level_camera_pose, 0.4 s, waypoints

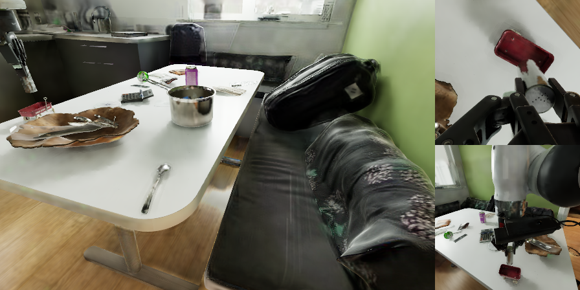R -623 156 707, 0 100 2, -43 -2 90, 32. Camera 319, 2 50 87, 100 -3 0
R344539427500600502457498590032

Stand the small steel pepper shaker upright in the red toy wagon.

R344540429500600500458500591000
